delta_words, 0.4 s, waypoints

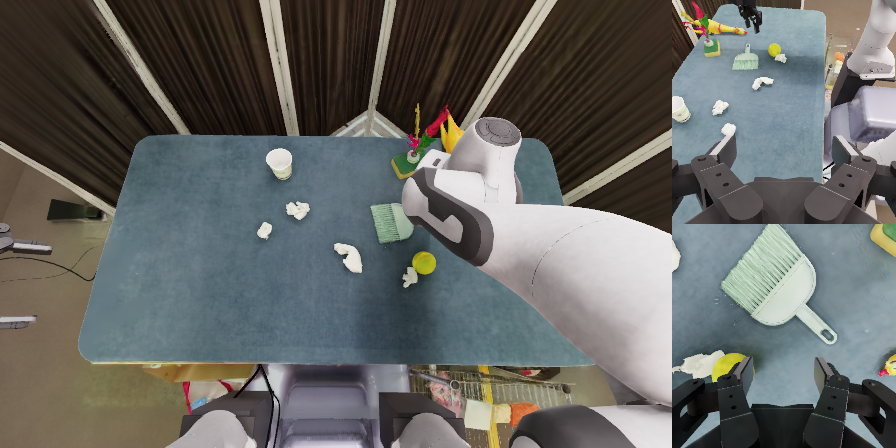R 259 708 305, 1 100 -1, 60 0 80, 54. L -392 410 74, 71 70 9, 13 0 -99, 85. Camera 849, 1 93 37, 100 -1 0

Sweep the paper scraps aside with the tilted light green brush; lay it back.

R right 3 down 25 away 24 ccw 18 close 6 L right 0 tipaway 0
